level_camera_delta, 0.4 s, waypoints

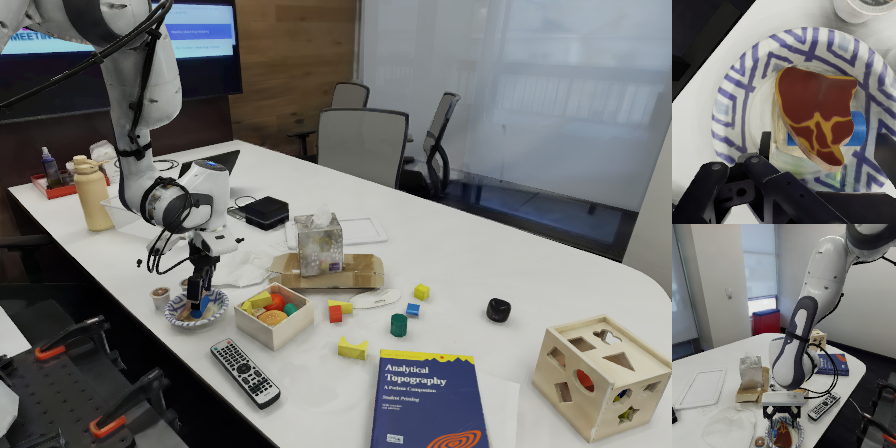R -332 591 833, -21 98 0, 3 0 100, 76. Camera 642, 0 43 90, 100 1 0

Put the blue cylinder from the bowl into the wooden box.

R498513501500500500501
